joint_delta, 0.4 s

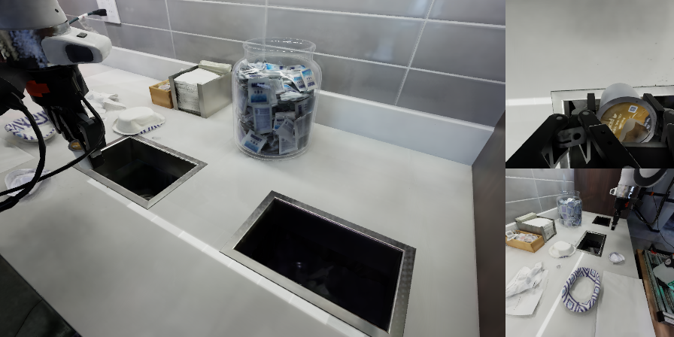R joints -7 -17 -12 -152 -2 136 -18, 390 -127 112, 2 3 -100, -1 100 3, 49. Camera 233 -598 389, 66 45 -60, 58 -82 1

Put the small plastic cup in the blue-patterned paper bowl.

R526464559469491487598499
